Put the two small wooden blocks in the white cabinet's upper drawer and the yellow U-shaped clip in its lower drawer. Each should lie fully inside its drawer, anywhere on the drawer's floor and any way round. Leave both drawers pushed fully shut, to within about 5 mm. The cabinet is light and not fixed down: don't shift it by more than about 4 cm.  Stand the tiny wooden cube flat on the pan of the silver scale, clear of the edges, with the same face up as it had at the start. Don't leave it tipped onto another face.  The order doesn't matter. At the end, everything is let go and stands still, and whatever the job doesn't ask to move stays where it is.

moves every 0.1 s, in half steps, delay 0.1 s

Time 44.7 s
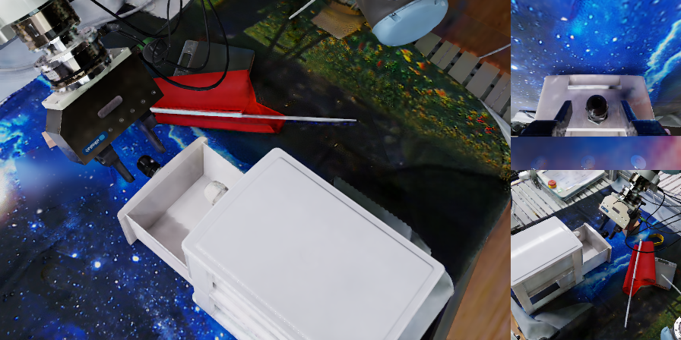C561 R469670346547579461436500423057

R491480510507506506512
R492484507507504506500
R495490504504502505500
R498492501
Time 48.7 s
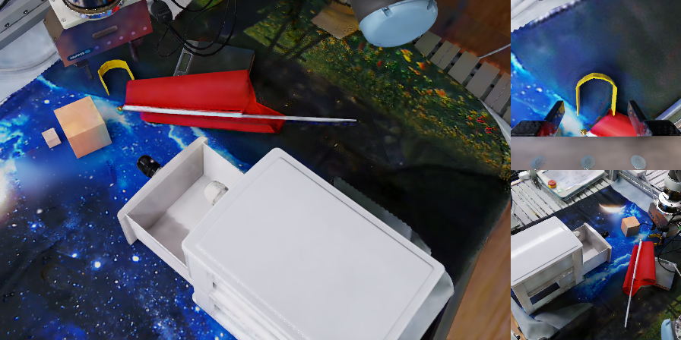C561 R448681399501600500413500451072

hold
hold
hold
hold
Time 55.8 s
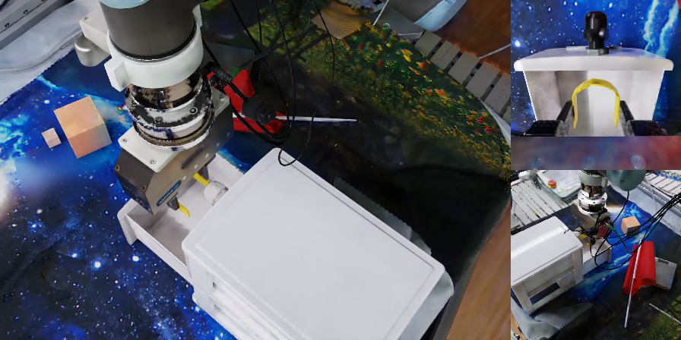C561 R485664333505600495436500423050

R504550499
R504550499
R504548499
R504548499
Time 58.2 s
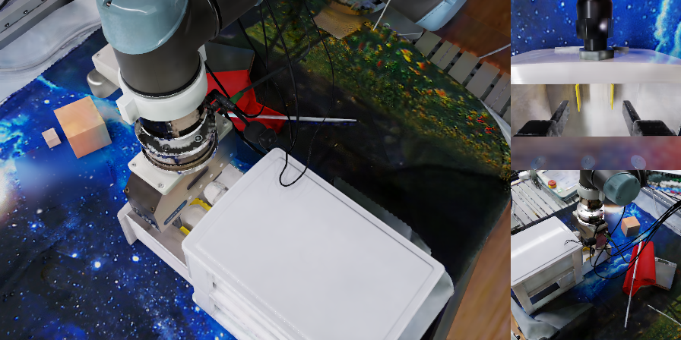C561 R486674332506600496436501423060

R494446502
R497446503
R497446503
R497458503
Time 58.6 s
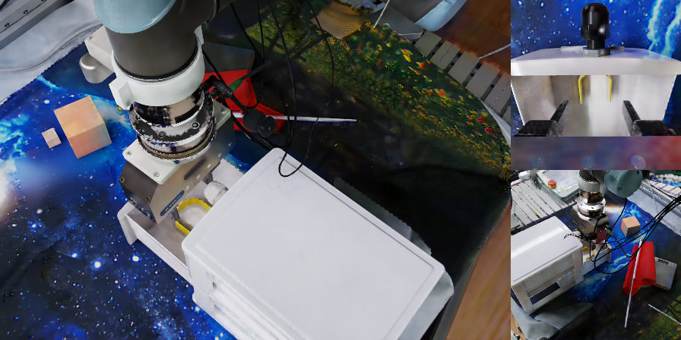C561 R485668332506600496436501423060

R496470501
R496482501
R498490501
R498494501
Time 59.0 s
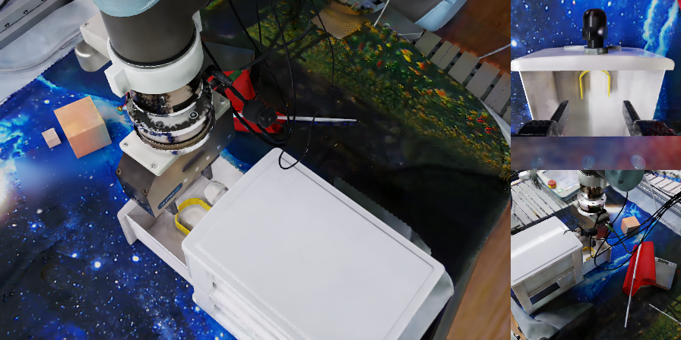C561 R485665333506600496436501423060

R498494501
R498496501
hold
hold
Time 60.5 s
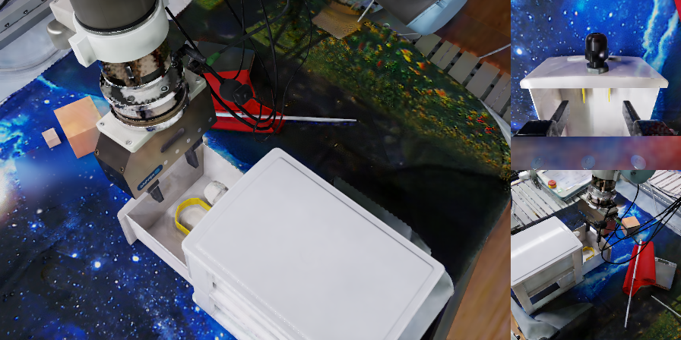C561 R480663336512599490436500423060

R467496530487500483500
R467496530487500483500
R467498530485500482500
R466504528485500482500
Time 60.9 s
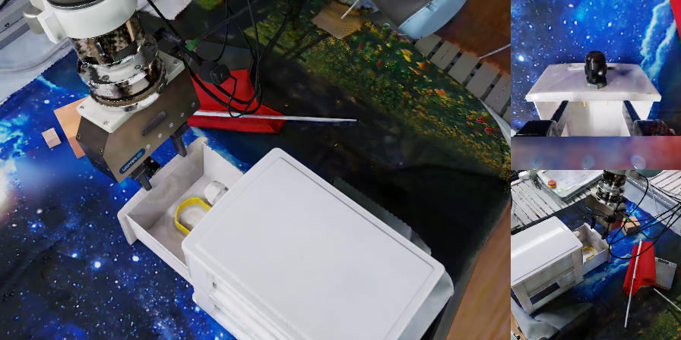C561 R476662340519597484436500423060

R473514523484500480500
R477526519483500479500
R485536512483500479500
R492544507486500480500
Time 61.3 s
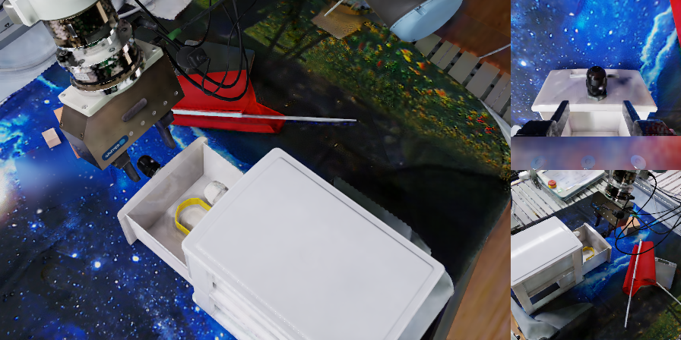C561 R472663343526594478436500423060

R503546501486500480500
R509546495486500480500
R518536486486500482500
R527528481486500482500
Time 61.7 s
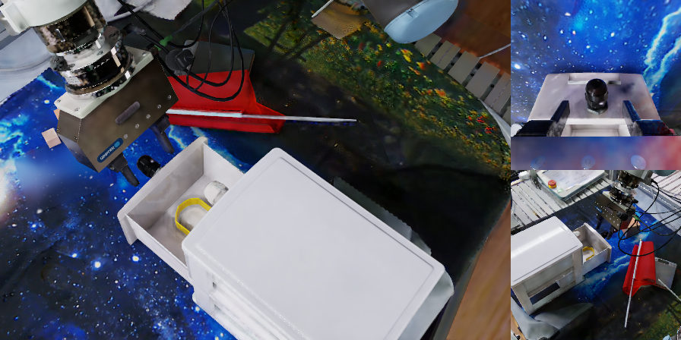C561 R472668343534590472436500423060

R534520476487500483500
R537514473488500485500
R538510470488500485500
R540508470488500485500
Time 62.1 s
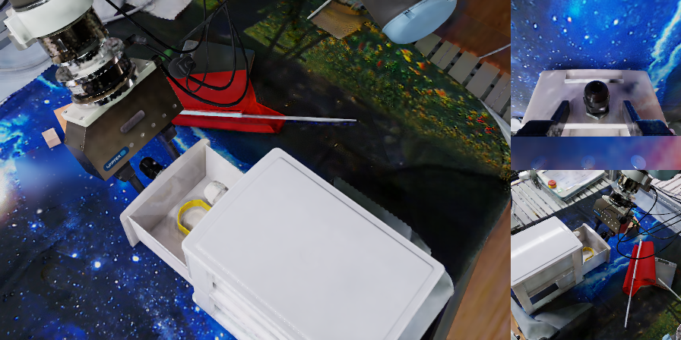C561 R475670341539586467436500423060

R540508470490500485500
R542508469490500485500
R542508469490500485500
R544508468490500485500
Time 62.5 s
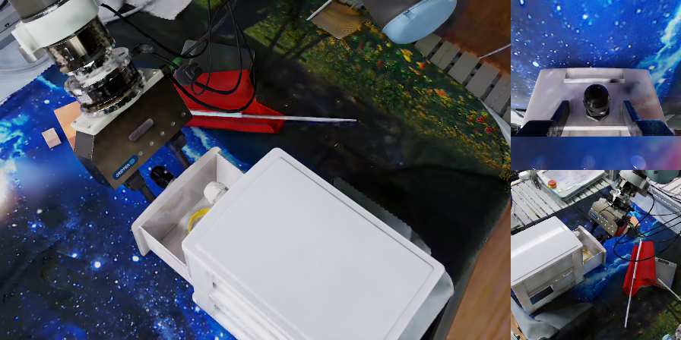C561 R479671337544582463436499423060

R543508466490500485500
R542508469490500485500
R542508469488500485500
R542508469488500485500
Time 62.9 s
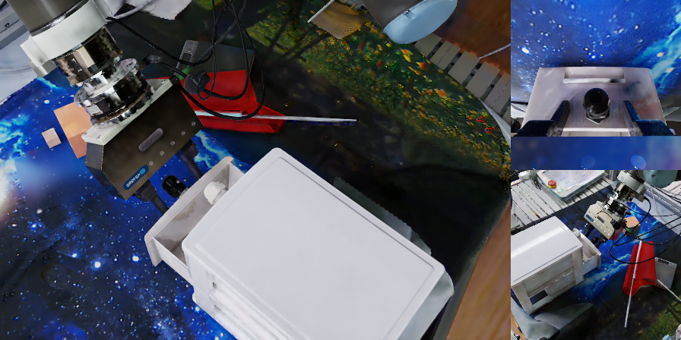C561 R484671333549577459436500423060

R544506468488500485500
R541506467490500485500
R541506467490500485500
R542506469490500485500
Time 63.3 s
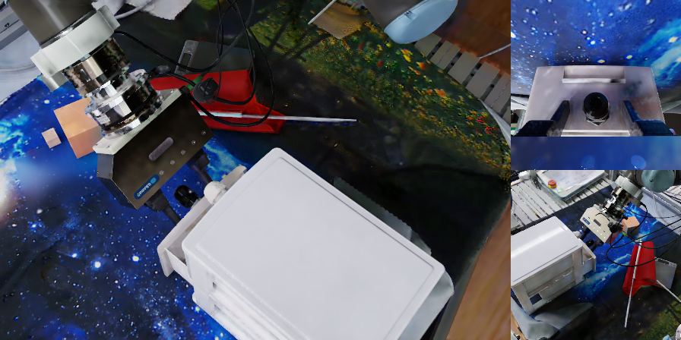C561 R488672329553572455436499423060

R542506469491500487500
R542506469491500488500
R542506469495498491500
R540506470496498495500
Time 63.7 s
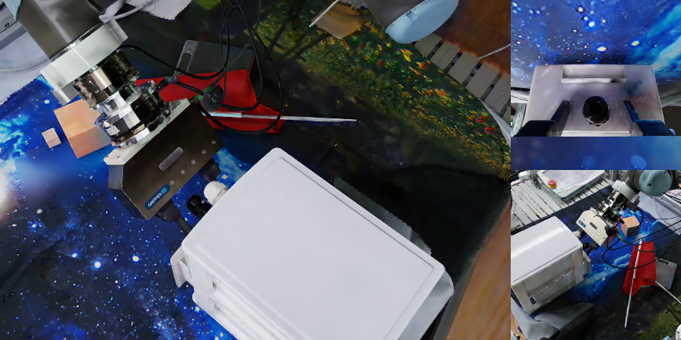C561 R493672326557567452436500423060

R536504471
R533504474
R526504479
R521502483
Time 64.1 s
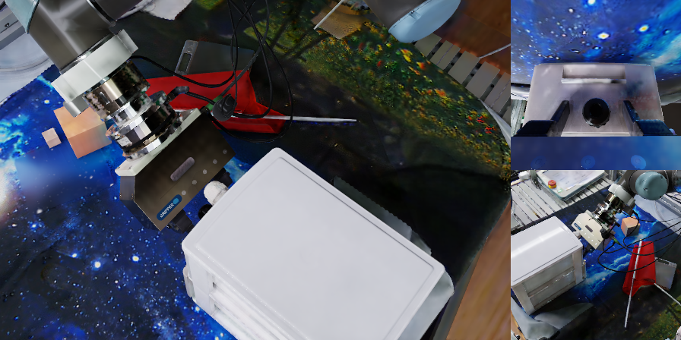C561 R497672322558566452436499423060

R517502487
R513502491
R504494499
R494486507
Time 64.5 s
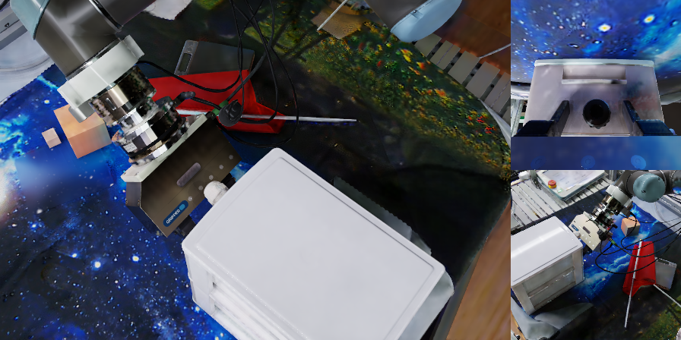C561 R499672321558566452436499423060

R488480513500498500500
R481474518501496502500
R476472520502482510500
R476472520503468518500
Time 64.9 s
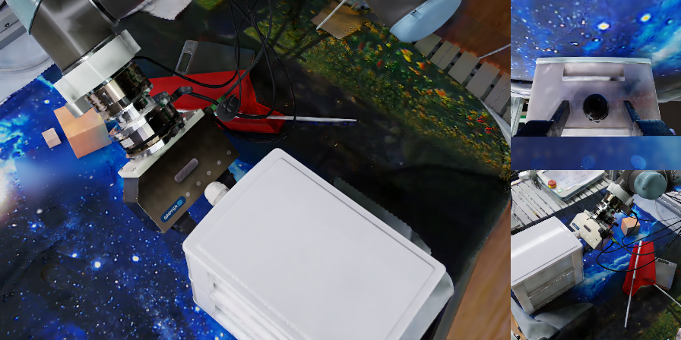C561 R498670322558566452437499422060

R475470518501456525500
R476472516503450529500
R475472514501446530500
R475472512501444532500
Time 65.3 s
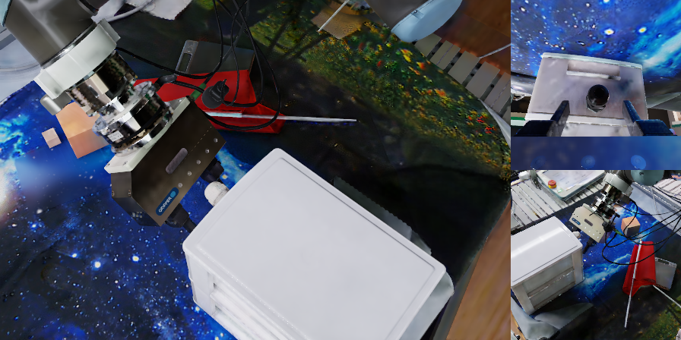C561 R494667324558572462450494413060

R474470510501444532500
R472470506501444532500
R472468504503446531500
R473468502503448529500
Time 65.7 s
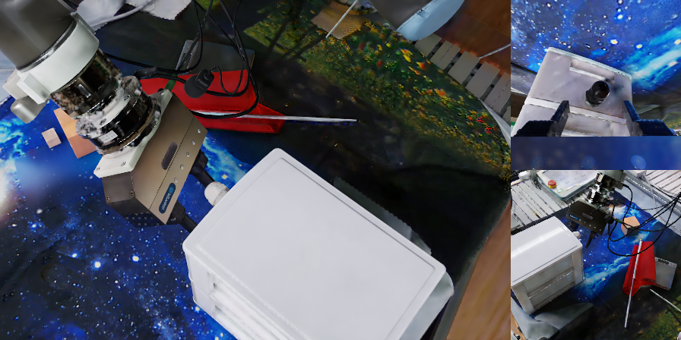C561 R491663325555580475473489404060

R472466500503450529500
R473466497502450527500
R473466496502452527500
R472468494501454525500
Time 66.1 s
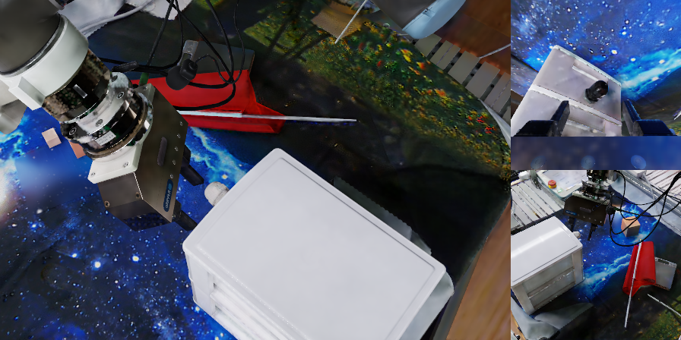C561 R488659325549586487495488401060

R473468491503456525500
R472468489503456525500
R474468489502458523500
R473468487502460523500
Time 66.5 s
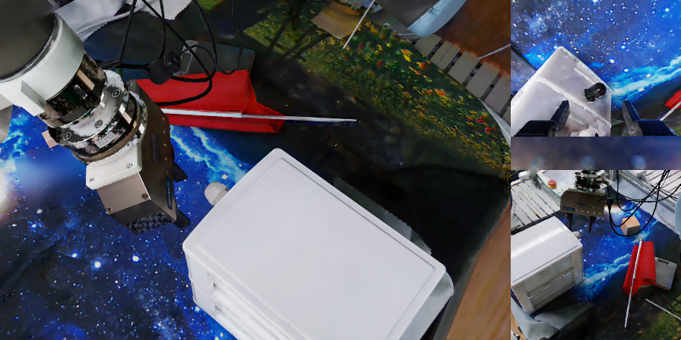C561 R484654325541591496515489402060

R473468487502460523500
R473468487502462521500
R475468484502462521500
R475468484502462521500
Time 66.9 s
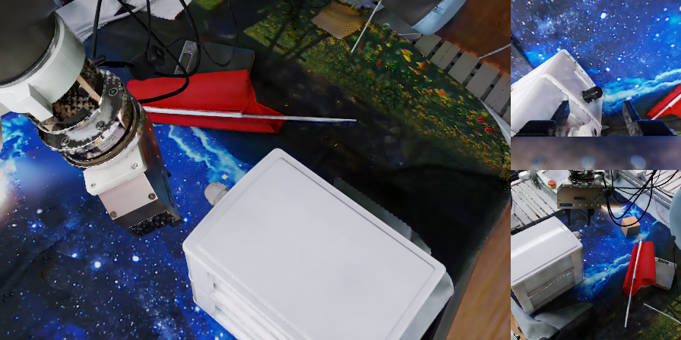C561 R481650323532595503532492406060

R475468484502464521500
R474470482502464521500
R476470481501466519500
R476470481501466519500
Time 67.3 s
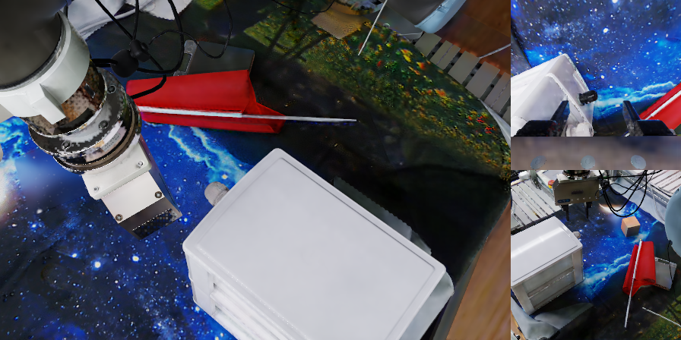C561 R477646321522597507547496412060

R482478486501474515500
R488486490502482510500
R493494494502490506500
R496498495
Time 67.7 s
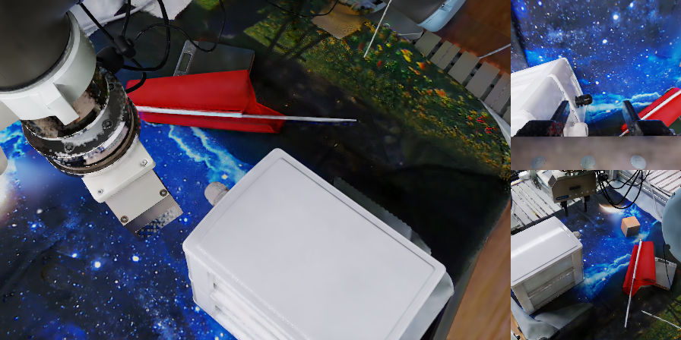C561 R475643320515598509556499417060

hold
hold
hold
hold
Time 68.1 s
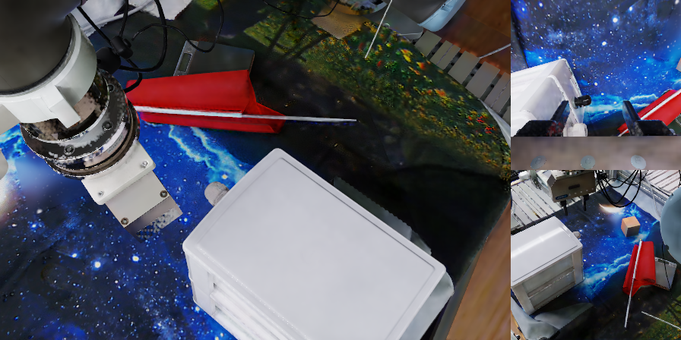C561 R474642319514599510558500418060

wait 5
R473516515
R404560556
R318620622
R330612615
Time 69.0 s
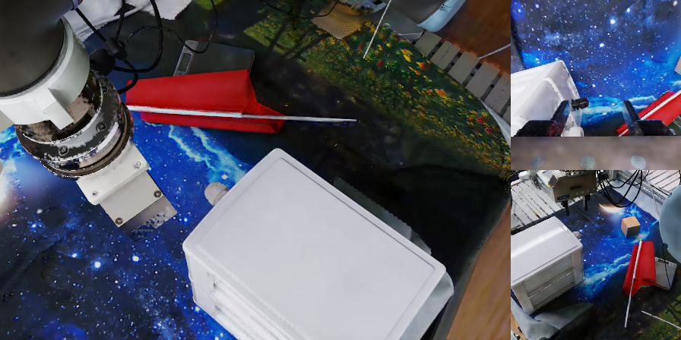C561 R471645321514598510558500418060

R283656676
R336620642
R315648693
R364614653
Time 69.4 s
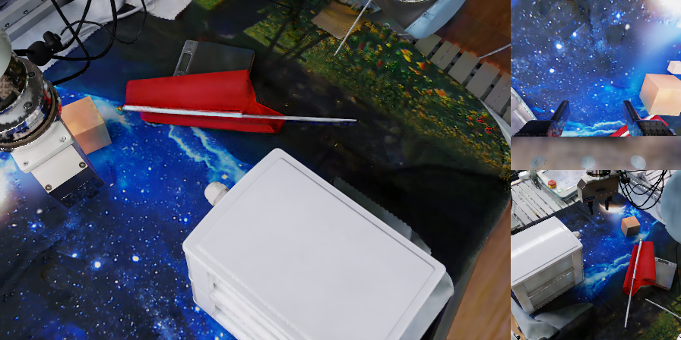C561 R447661338514598510558500418060

R362626682
R387610663
R418582626
R449554584
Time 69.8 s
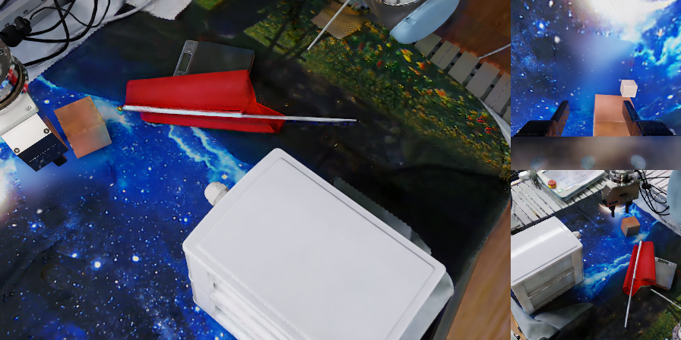C561 R431675358514598510558500418060

R473530547
R488516524
R495506510
hold
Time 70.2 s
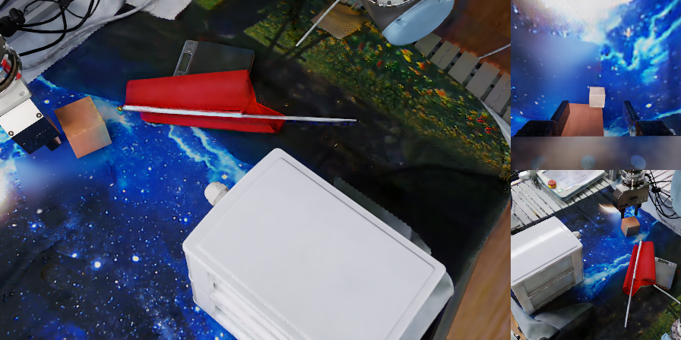C561 R425681367514598510558500418060

R502496495
R505494492
R505494492
R503494492
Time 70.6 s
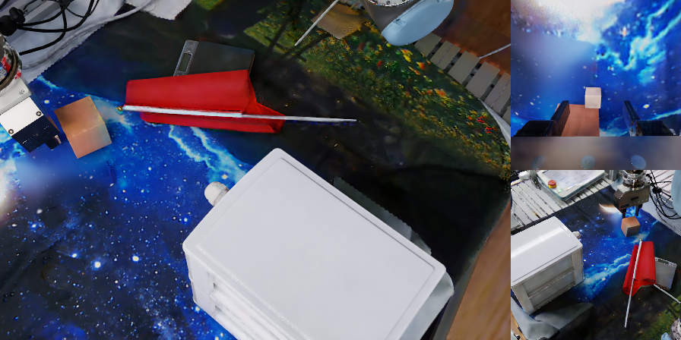C561 R425681367514598510558500418060

R502496493
R500496496
hold
hold
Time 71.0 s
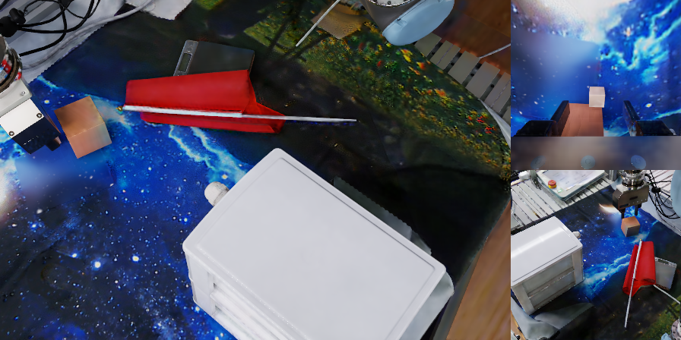C561 R426681366514598511558501418060

hold
hold
R501510502500500500482
R501520504500500500482
R502530506500500500488
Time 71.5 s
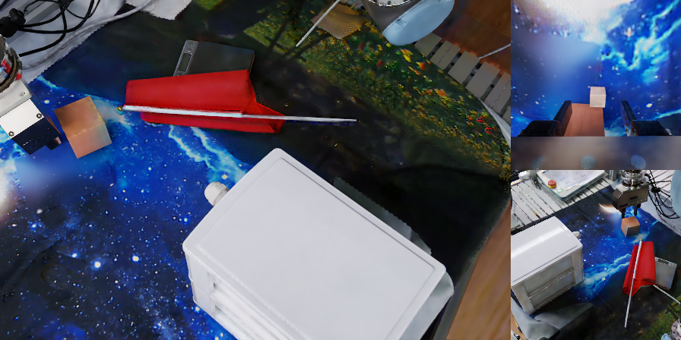C561 R426681366514598510558500418050

R505538507
R505536507
R504534505
R504526505
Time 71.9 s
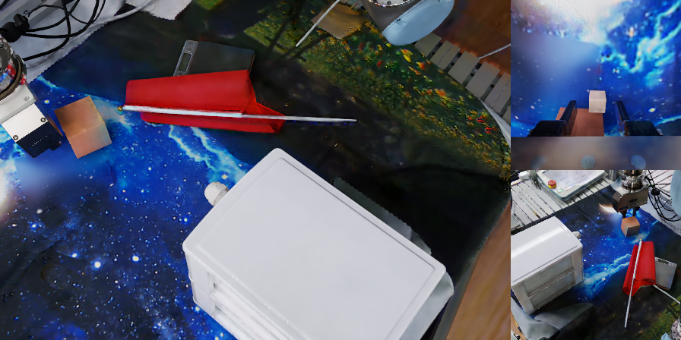C561 R426684367514599510558500418043

R503520503
R503514503499500498466
R503510501499500498466
R501508502499500498477
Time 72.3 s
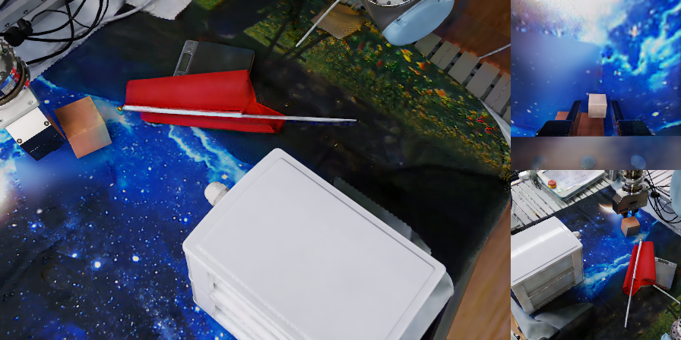C561 R426686367514599510558500418026

R501508502500500500491
R501508502500500500491
R501506502500500500491
R501496502
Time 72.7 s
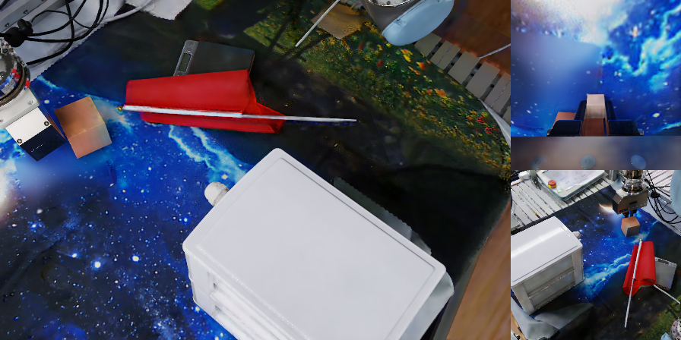C561 R426686367514599510558500418019

R500484500
R497474499
R497464499
R492458497500512500490
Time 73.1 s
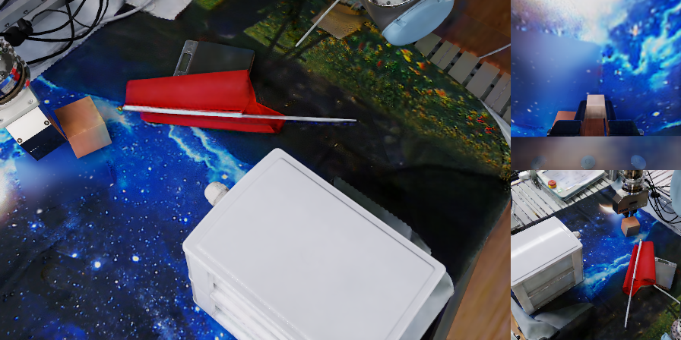C561 R426685367514598510558500418019

R494454496500524500490
R494454496500534500490
R495454498500540500490
R495452498500542500490
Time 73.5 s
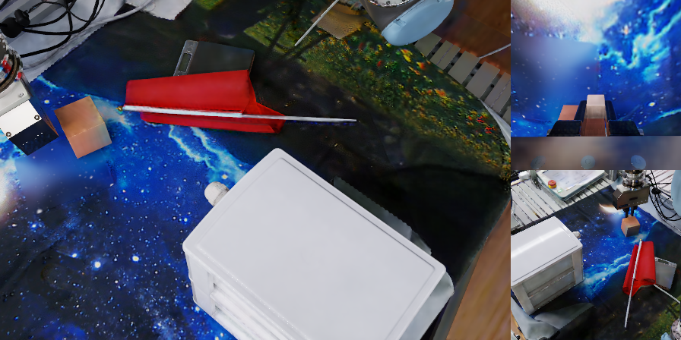C561 R426681366515598509551500414019

R496452500500544500490
R496452500500542500490
R496452501500540500490
R496452501501538502490
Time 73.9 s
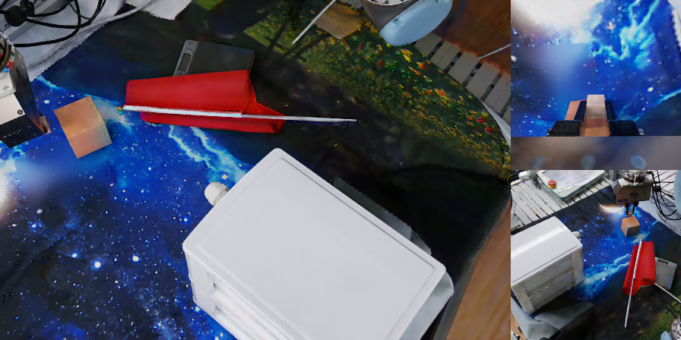C561 R425675366517598506535500406019

R496452501501538502490
R496464501501528502490
R498474501500520500490
R498484501500512500490
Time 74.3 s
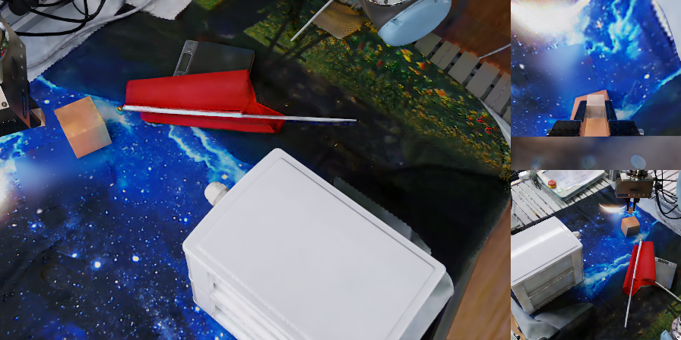C561 R425671366517598504521500402019

R498490501
R498492501
R498494501
R498496501
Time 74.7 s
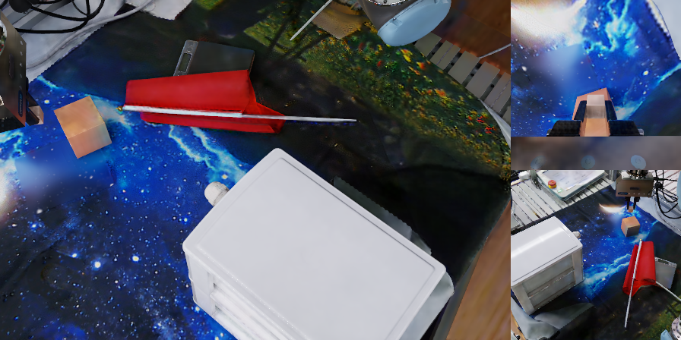C561 R425669366518598503517500402019

R500496500
hold
hold
hold
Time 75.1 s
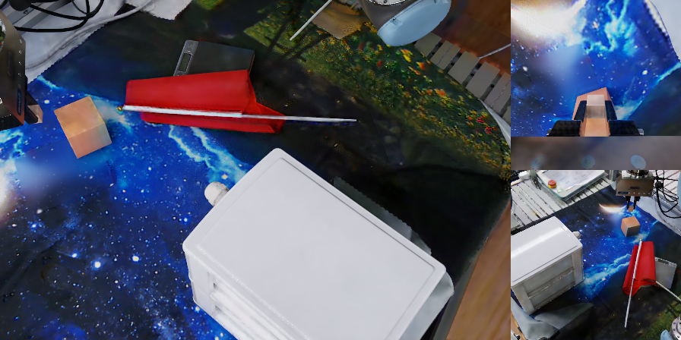C561 R425669366517598503517500401019

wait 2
R507500508
R529492525
R561486554
R601478583500504500490
R642478613
